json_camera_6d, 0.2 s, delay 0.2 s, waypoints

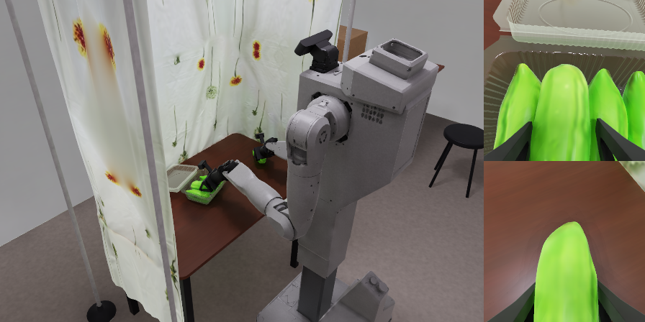R 94 -30 2327, -30 22 93, 92 -21 34, 46. L -183 118 2048, -66 40 64, 39 -54 74, 54. Base. Head 0 60. Camera 1317, 0 -83 -56
{"right": {"position": [0.094, -0.030, 2.327], "rotation": [-0.274, -0.952, 0.139, 0.915, -0.213, 0.342], "gripper": 0.046}, "left": {"position": [-0.183, 0.118, 2.048], "rotation": [-0.643, -0.739, -0.202, 0.391, -0.543, 0.743], "gripper": 0.054}, "base": [0.000, 0.000, 0.000], "head": [0.000, 1.055]}

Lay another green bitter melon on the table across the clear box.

{"right": {"position": [0.094, -0.030, 2.328], "rotation": [-0.271, -0.954, 0.128, 0.914, -0.213, 0.346], "gripper": 0.030}, "left": {"position": [-0.186, 0.122, 2.053], "rotation": [-0.655, -0.729, -0.198, 0.385, -0.547, 0.743], "gripper": 0.055}, "base": [0.000, 0.000, -0.001], "head": [0.000, 1.056]}
